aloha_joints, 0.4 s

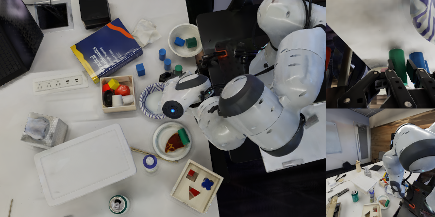R joints 57 65 -33 -143 19 167 120, 303 -117 44, -22 -62 -75, 94 -34 0, 28. Camera 472 389 1379, -6 -27 -96, -98 21 0
[0.989, 1.138, -0.583, -2.493, 0.324, 2.914, 2.103, 0.32]

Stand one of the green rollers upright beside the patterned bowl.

[0.955, 1.104, -0.603, -2.446, 0.358, 2.786, 2.128, 0.00]
